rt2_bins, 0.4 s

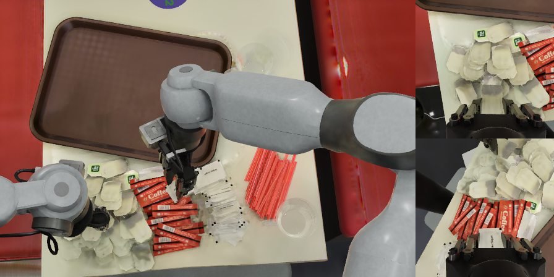R 336 52 74, -35 9 -93, 78 58 -24, 41. L 250 210 81, 0 1 -100, 2 -100 -1, 38. Camera 115 -34 1260, 27 2 -96, 8 -100 0

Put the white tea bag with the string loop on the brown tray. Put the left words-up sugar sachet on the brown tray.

0 128 128 128 128 128 128 161 128 128 134 128 128 128 168
